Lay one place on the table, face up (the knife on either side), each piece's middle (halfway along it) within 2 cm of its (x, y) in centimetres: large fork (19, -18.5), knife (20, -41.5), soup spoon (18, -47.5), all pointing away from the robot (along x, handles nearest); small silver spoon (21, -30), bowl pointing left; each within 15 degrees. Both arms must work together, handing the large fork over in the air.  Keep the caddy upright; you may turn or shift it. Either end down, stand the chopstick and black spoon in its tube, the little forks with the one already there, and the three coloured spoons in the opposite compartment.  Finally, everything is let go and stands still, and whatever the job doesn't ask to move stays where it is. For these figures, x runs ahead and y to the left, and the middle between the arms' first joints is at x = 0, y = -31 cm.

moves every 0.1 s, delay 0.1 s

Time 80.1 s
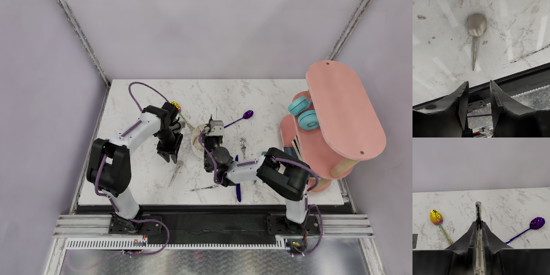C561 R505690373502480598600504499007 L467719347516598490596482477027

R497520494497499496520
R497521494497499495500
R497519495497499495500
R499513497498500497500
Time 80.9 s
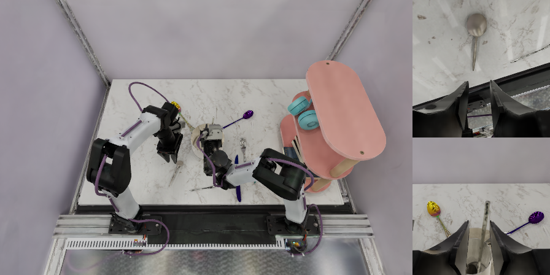C561 R505695371501483599600499499027 L467719347516598490596482477027

R502497461498501498500
R518497465492502499500
R534497472488503501500
R549495483485505503500 L496505499504507498500
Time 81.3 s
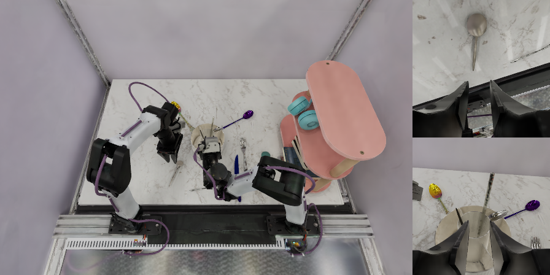C561 R505700359497488599600492502027 L467719347516598490596482477027

R553499489485506504500 L491509498509514496500
R553510491484506501500 L487516481514523495500
R555521491482506497500 L486516469518529493500
R555524489481505497500 L500511456518533494500
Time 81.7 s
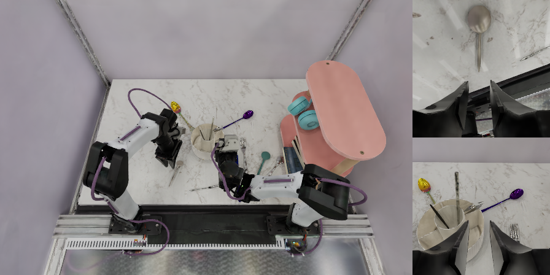C561 R520695354501500600600497499027 L464724341516598491592482466027

R556523487480504497500 L516506453516535497500
R557524484478503498500 L538502466514539500500
R558527480475502498500 L547501478513539503500
R561528475473502498500 L559504498510538507500
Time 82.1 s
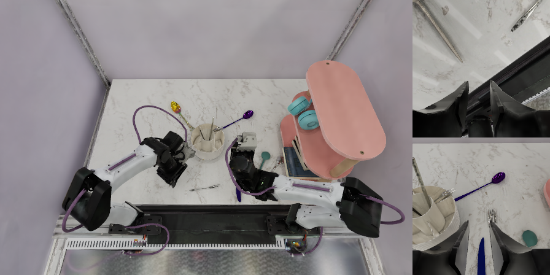C561 R535697352505515599600497496027 L470726322518598497572485432027

R564528471472503498500 L569505512509537509500
R564524469472504499500 L576505523508533510500
R562519468473506500500 L574506522507529510500
R554511472478507502500 L560506515507524510500
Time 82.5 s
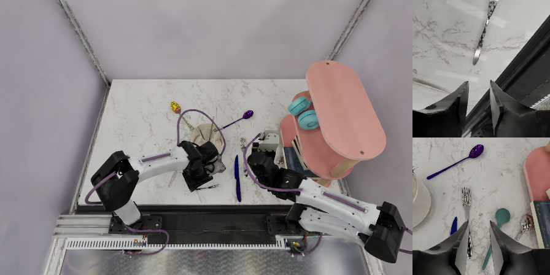C561 R554701346509536593600496492027 L492729321508600495542492409027

R546502476483508504500 L549506510506521509500
R531494484490507506500 L528507506505515508500
R520490490495506507500 L514507505504510507500
R509491494498504505500 L503504506504506506500
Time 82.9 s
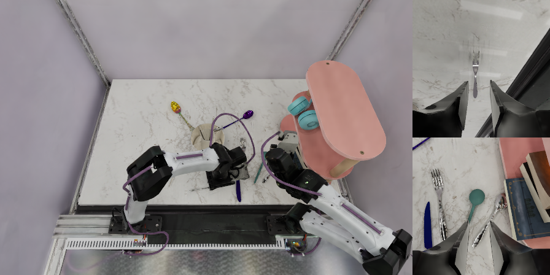C561 R567702341515550585599496485027 L509733322502600498523497403027

R504492497500503504500 L499500507503503504500
R502492498501502504500 L500497508503503503500
R501490500501502504500 L501496507503502502500
R501490500502502504500 L501496507503502502500
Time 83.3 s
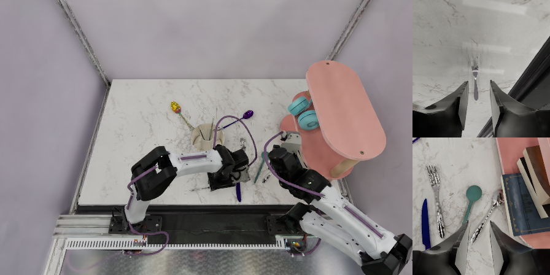C561 R569702339515552584599497485027 L509735322499600499521499402027

R502490500501503503500 L500496507503502502500
R502491501502503503500 L500497506
R502493501501502502500 L499499503
R502497500
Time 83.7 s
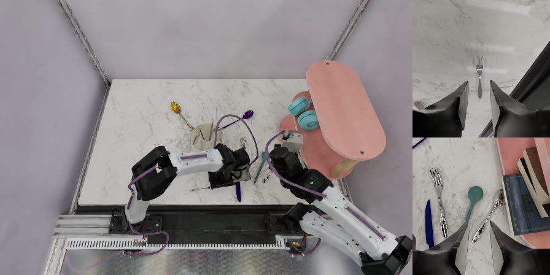C561 R569700339515552584599499483027 L509734324498600501520501402027

hold
hold
hold
hold
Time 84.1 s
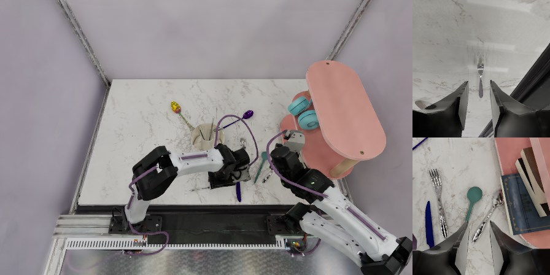C561 R569700339515552584598500482027 L509734324497600501519501402027

L501505500
L500511500
L500514500
L498516499
L498516499
L497516499
L498514499
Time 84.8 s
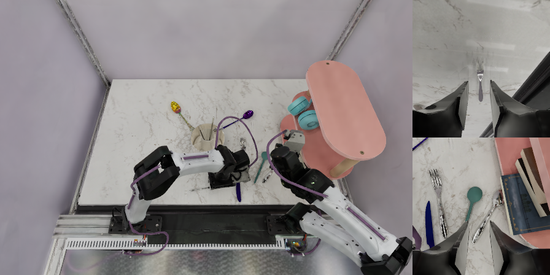C561 R569700339515552584598500482027 L509736324497600501519501402027

L497514499
L497513499
L497513499
L497511499
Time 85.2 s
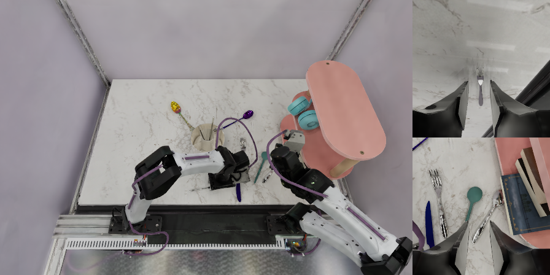C561 R569700339515552584598500482027 L509738324497600501519501402027

L497509499
L496508498
L496507498
L496506499
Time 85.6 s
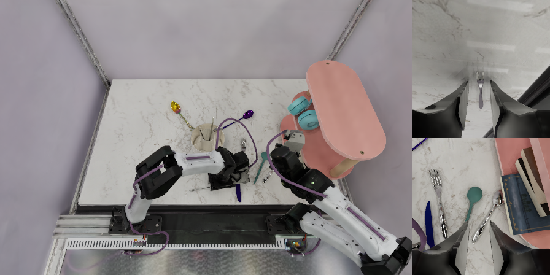C561 R569700339515552584598500482027 L509740323497600501519501402027

L499503500
L500502500500500499473
L500502500500500499473
L500502501500500499483
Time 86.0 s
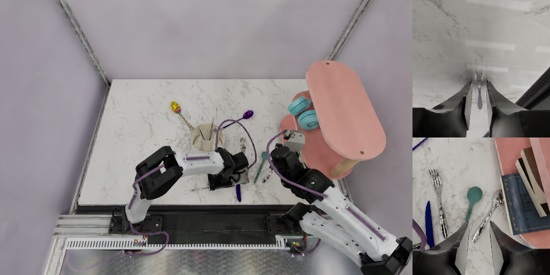C561 R569700339515552584598500482027 L508740323497600500519501402012

L500499501501500499493
L500499501501500499493
L500499501501500499493
L496491499500500501493
L493483497499500503493
L494468499499500502493
L497454501499499500493
L514436514499499489493
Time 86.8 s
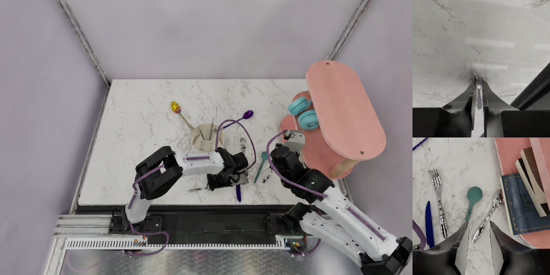C561 R569700339515552584598500482027 L507739322494600499519500402007

L528423525499499478493
L534415533498499471493
L532413538496498468493
L529415538495499468493
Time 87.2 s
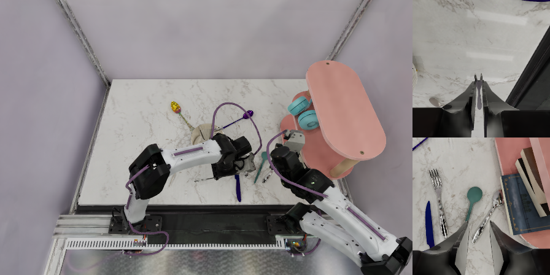C561 R569700339515552584598500482027 L515721330511599501520499402007

L528417535494500467493
R497509504498504504500 L529419536495502466493
R495517508496508507500 L530422537495503464493
R489536517490514510500 L532428546497505462493
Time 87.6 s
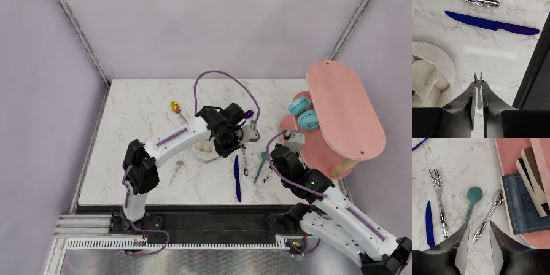C561 R569700340515552584598501482027 L523698345541591502521492403007

R486553525485519511500 L534435553499506460493
R487563526482519510500 L531442562501508459493
R489563525483518509500 L528442568504509456493
R492550519488514509500 L513447571506510455493
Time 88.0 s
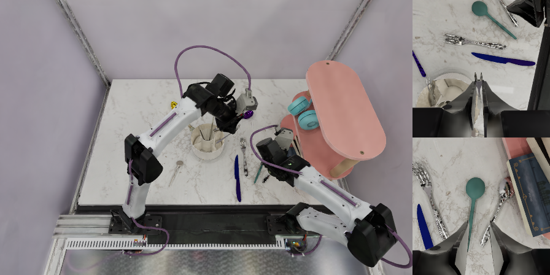C561 R566717345526568569594497467027 L529683364568573502518486403007

R493540517492512508500 L499452571507512456493
R495529510496508506500 L481471558506511462493
R497523506498506504500 L470487546504511468494
R499512503500504503500 L467504525502509478494
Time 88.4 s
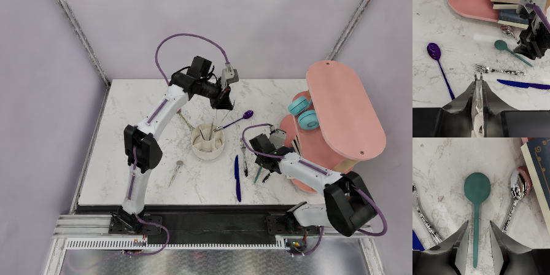C561 R564730350529576558591496459027 L524679387588547503512483402007

R501508500500504502500 L469509511500507484494
R504507497499503501500 L480503500501506488494
R505507496499503501500 L487495494502505490494
R506507495498503500500 L495479493505505490494
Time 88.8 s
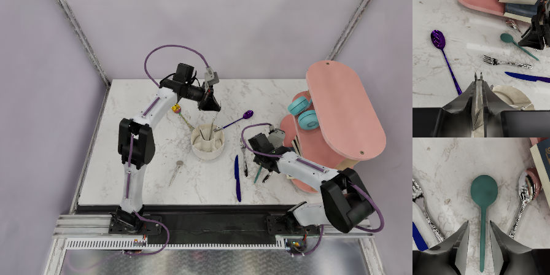C561 R562731351527576559591500458027 L514692392592539499510474404007

R506507494498503500500 L498469494507505491494
R506508494498503499500 L498462496508504491494
R505507493498502499500 L498462496508504491494
R504506494 L498463497508504492494
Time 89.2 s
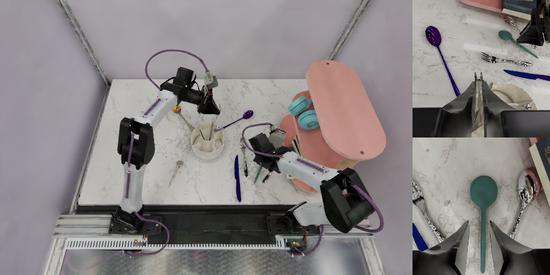C561 R563731351528576558590500457027 L514695391592538498508473404007

R503503497 L498465496507504492494
R502500499 L497469497506503493494
L498477499504502495494
L499488500502501497494
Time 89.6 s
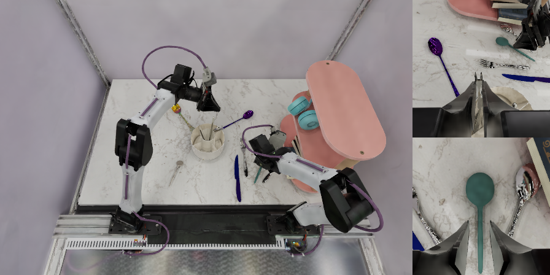C561 R563732350528577557590500456027 L513687390594533497505478402007

hold
L501504501
L501504502
L501505502
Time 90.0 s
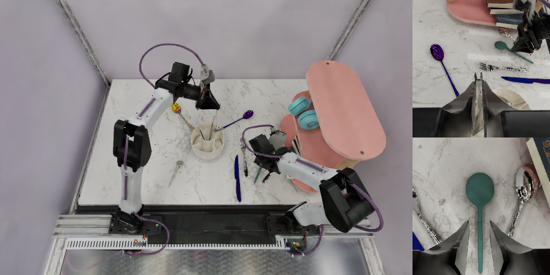C561 R563732350528577557590500456027 L513684390595531497503480402007

L501504502
L501504502
L501504502
L501505501
L500506501
L500507501
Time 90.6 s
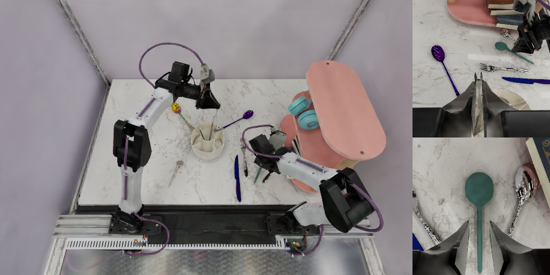C561 R564732350529577557590499456027 L513684390595530497503481402007

L500507501
L500506501
L500505500
L500503500
hold
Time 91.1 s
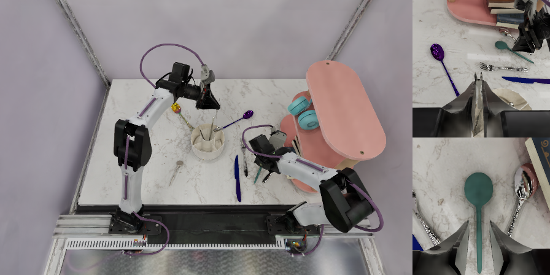C561 R564732350529577557590499456027 L513685391595531497503480402007

hold
R499506501 L498508500501500500494
R499511501 L496515500502500500494
R499515501 L493527499
R499516502 L489535497503499500494
R497512504 L486536496503499500494
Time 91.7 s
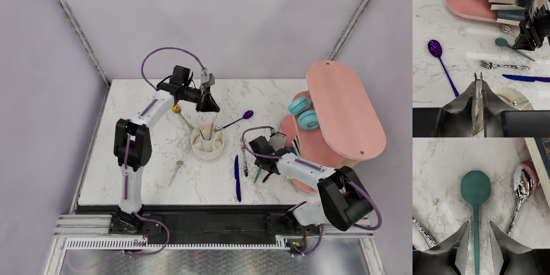C561 R564735349530577556590498456027 L513691390595531496503478403007

R496508505 L484532495504499500494
R496506506 L486520496506500499494
R497507505 L488513496507500498494
R497507504 L491506497507501498494
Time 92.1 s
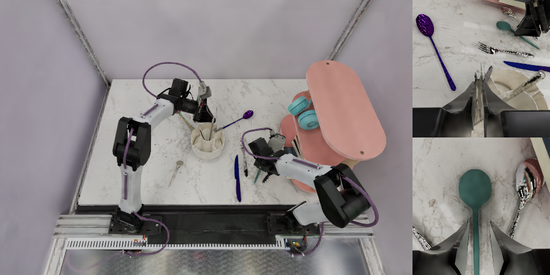C561 R564738349530577556590498455027 L509706387594534496505473404007

R497507504 L492502498507501497494
R497505504 L494493500507501497494
R497504504 L496491499506501497494
R498503503 L497489498505501498524
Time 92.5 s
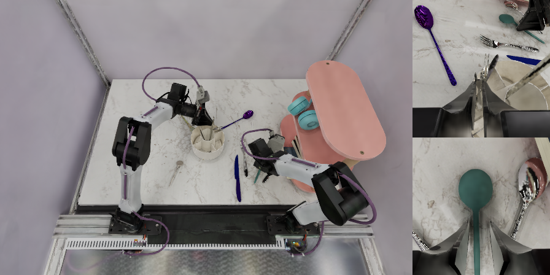C561 R564739349530577556589498455027 L507710387594534496505475403007

R498502503 L497489498505501498524
R498503502 L497489497505501498522
R498503502 L497489497504501498500
R498503502 L497489497504501498500
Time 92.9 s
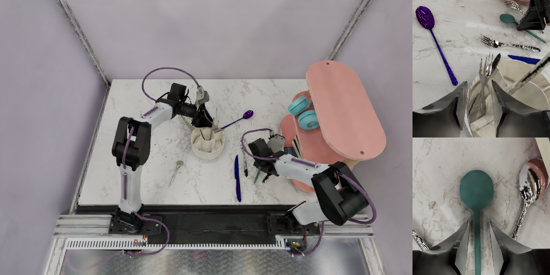C561 R564739350529577557589499455027 L507710387594534497505476403030

R499503500 L498489499503501498500
R499503499 L499492499
R499503498498500500472 L500497499
R499503497498500500472 L501501498
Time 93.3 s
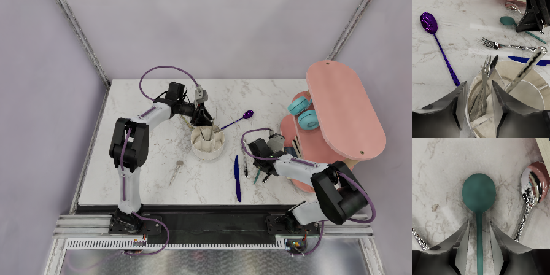C561 R564739351530576558589499455023 L506707387594533498505480402030

R498503497498500501482 L501502498
R497503497498500502494 L501502499
R497503497498500502494 L500503499
R497503497498500502494 L500503499
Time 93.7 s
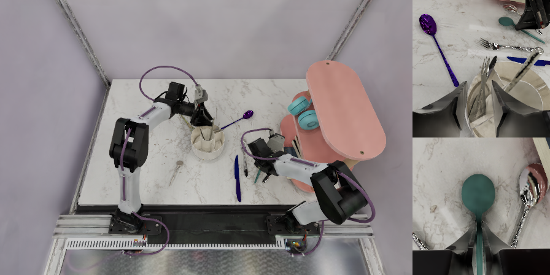C561 R564739351531575558589499455007 L506706387595532497504480402030

R497502497 L491503497
R497502497 L483504494498501502500
R497503497 L473500495496501502500
R497502497 L466494495495500502500
R497502497 L456493491495492507500
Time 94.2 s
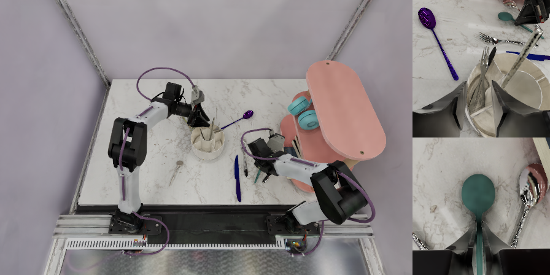C561 R564739351531575558589499455007 L502708386594533497504478403030

R497503497 L448493487496485513500
R500496492496500500494 L442498468492476518500
R503489488494500499494 L438506455488469523500
R496472494498496499494 L439515447485464524500
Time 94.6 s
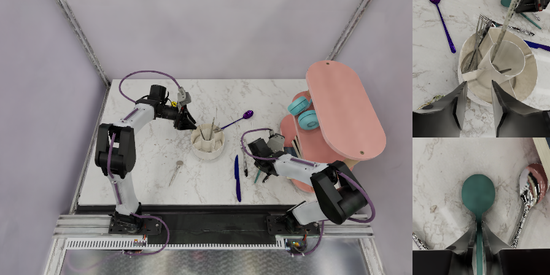C561 R564739351531576558589498455007 L487706379591541507519474405030

R488455501503493500493 L440520450486462524500
R466439516516483500493 L442523453488460523500
R447430527528473500493 L442526453489459522500
R437431524532467497493 L447525456490462520500
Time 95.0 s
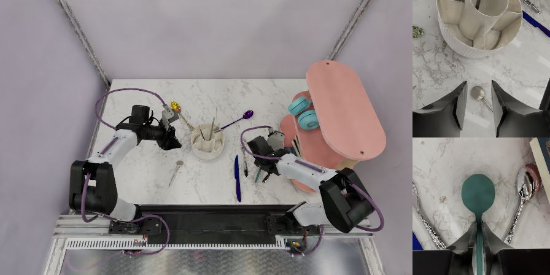C561 R560731350526574562593499463007 L471708358576559527552470420030

R435431523535466496493 L451524459492465518500
R437430520535468495493 L460522466492471514500
R438428517536469494493 L467523467492476512500
R437425515536470495493 L474520475491481509500
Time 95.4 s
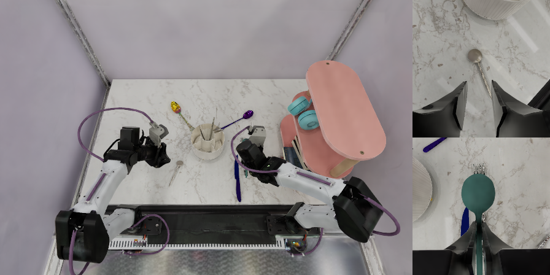C561 R541717353500554584600502499007 L461711344558568545575477437030

R436421512537470496493 L479518481491484507500
R431421509537467498493 L484515489492488506500
R425423507537465499493 L487514494492491505500
R419431507536463499493 L490512497493493505500
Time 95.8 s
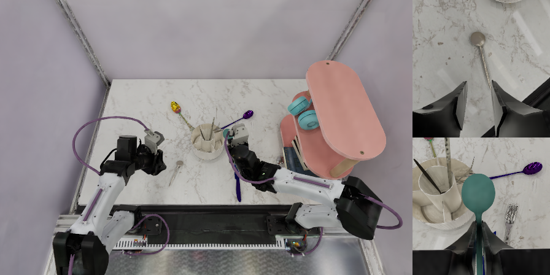C561 R523702355474529592595492530007 L457714339551571548581478446030

R415435508535462499493 L491511499494493504500
R417439510534465501493 L491509500495494504500
R420438510533467504493 L492509500496494504500
R435447509528474506493 L493508500496495503500
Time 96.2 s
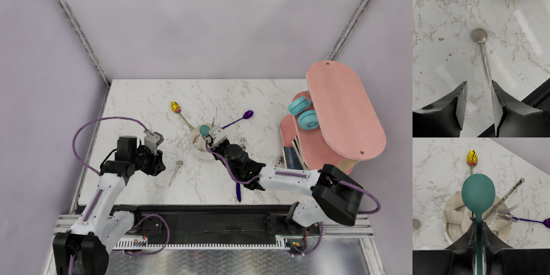C561 R503698358446513583579474556007 L456714339549573548583479448030

R448456508523479508493 L495506499497496502500
R464467505517486507493 L497504499498498501500
R476476505513490506493 L499502499
R486473504511494506493
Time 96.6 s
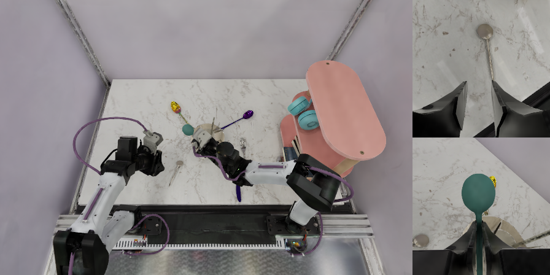C561 R490699360431505572567465566007 L455716339545575548585479452030

R490468504510496507493
R492464503509497508493
R492465503508498508494
R493466503507498508493
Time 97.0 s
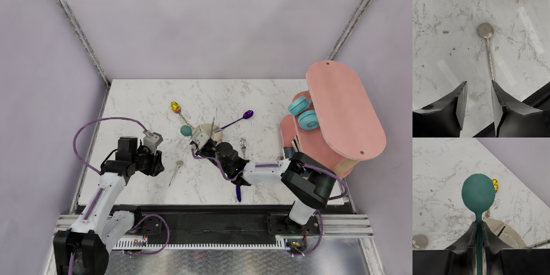C561 R489700360429504571564462567007 L455716338545575548585479452030

R493467503507498508493
R494469503506498507493
R496475502505499506493
R499483501503499504493
